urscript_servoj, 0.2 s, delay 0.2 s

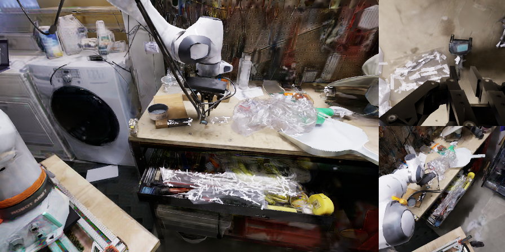R joints -1 23 -17 -112 10 135 -38, 591 -174 37, 0 0 -100, -25 97 0, 22. Camera 22 -509 453, 64 48 -59, 59 -81 -2
servoj([-0.0121, 0.4034, -0.2936, -1.9527, 0.1682, 2.3604, -0.6652])
rq_move(191)

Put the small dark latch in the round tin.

servoj([-0.0142, 0.4259, -0.2909, -1.9402, 0.1755, 2.3661, -0.6676])
rq_move(190)
